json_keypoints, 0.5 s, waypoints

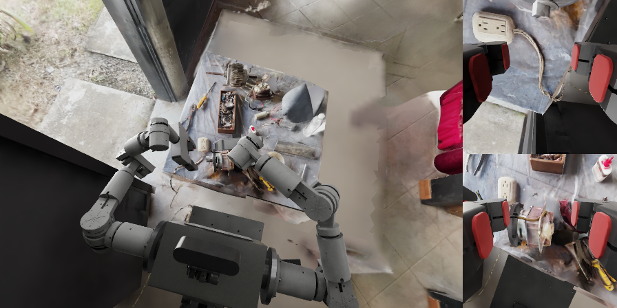R 505 60 230, 25 24 -94, 34 -93 -15, 106. L 420 253 142, 3 -10 -99, -95 -32 1, 106. Camera 128 -36 1303, 30 7 -95, 23 -97 0
{"right": {"points": [474.5, 30.3, 342.6, 483.2, 118.0, 239.7, 526.6, 1.2, 221.0]}, "left": {"points": [416.7, 265.7, 261.8, 360.4, 233.3, 142.8, 479.9, 273.0, 142.1]}}

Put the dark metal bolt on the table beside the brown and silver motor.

{"right": {"points": [474.6, 30.3, 342.7, 483.4, 118.0, 239.8, 526.6, 1.3, 221.0]}, "left": {"points": [413.8, 284.8, 278.9, 357.6, 253.1, 159.7, 477.2, 292.5, 159.4]}}
